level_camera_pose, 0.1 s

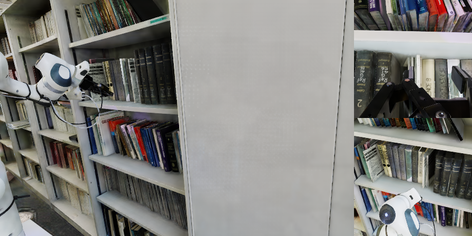R -367 105 1136, 56 56 62, -76 5 64, 58. Camera 613, -2 22 97, 100 9 0
R408526534556556562424505564058

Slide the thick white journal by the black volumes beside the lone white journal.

R415517538566537565428505570053
